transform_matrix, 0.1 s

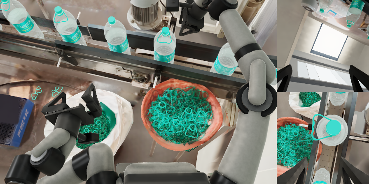R 543 -117 385, 2 38 -93, 100 -9 -1, 51. L 235 212 536, 94 -7 -34, -6 93 -37, 89. Camera -20 50 1138, 38 0 -92, -3 -100 -2
right matrix: 0.092 0.995 0.024 0.543 0.922 -0.095 0.376 -0.117 0.376 -0.013 -0.926 0.385; gripper: 0.051
left matrix: -0.341 -0.062 0.938 0.235 -0.372 0.925 -0.074 0.212 -0.863 -0.374 -0.339 0.536; gripper: 0.089

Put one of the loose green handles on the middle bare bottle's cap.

right matrix: 0.093 0.995 0.028 0.544 0.921 -0.097 0.377 -0.118 0.378 -0.010 -0.926 0.388; gripper: 0.052
